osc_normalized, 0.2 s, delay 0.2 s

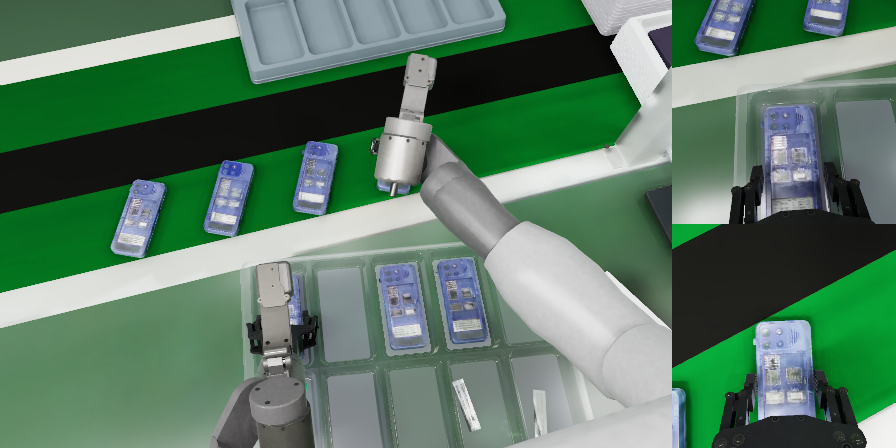R 615 -135 25, 49 -21 -85, -42 -91 -1, 54. L 378 113 34, 65 -9 -76, -14 -99 0, 58. Camera 132 96 886, 40 -10 -91, -25 -97 0

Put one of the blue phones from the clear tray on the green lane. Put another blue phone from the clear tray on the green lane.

[-0.001, -0.001, -0.001, -0.003, -0.001, -0.002, -0.79, 0.000, -0.003, 0.004, -0.008, -0.004, -0.012, -0.21]
